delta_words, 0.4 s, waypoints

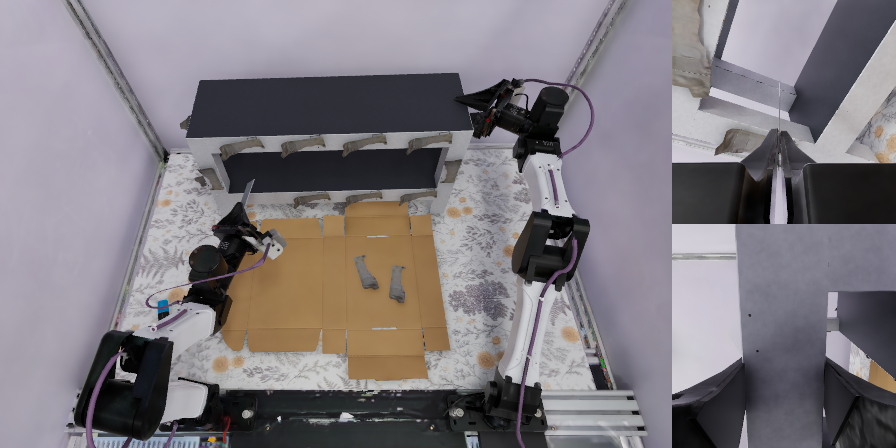R 268 672 727, -81 -1 58, 0 100 1, 50. L -231 757 511, 32 -4 95, 41 91 -10, 2. Camera 977, -2 85 52, 100 2 0

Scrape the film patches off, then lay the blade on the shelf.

R down 5 tipnear 1 close 42 L left 53 up 10 near 9 tipnear 11 cw 1 tipright 22 close 2
